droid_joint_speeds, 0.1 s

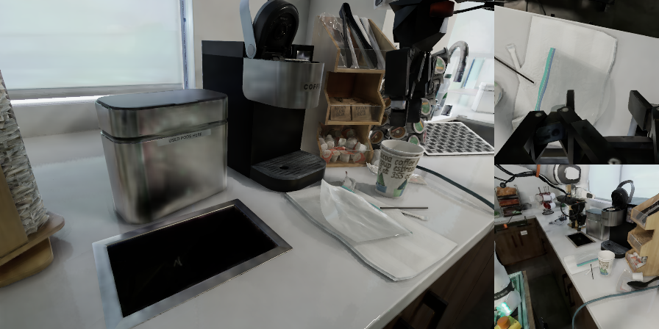R joints 3 -9 3 -122 2 105 -2, 460 64 226, -16 2 -99, -13 99 5, 58. Camera 276 493 319, 74 -53 -41, -57 -82 4

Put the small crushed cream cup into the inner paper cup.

[-0.05, 0.23, -0.10, 0.03, -0.05, 0.31, -0.55, 0.41]
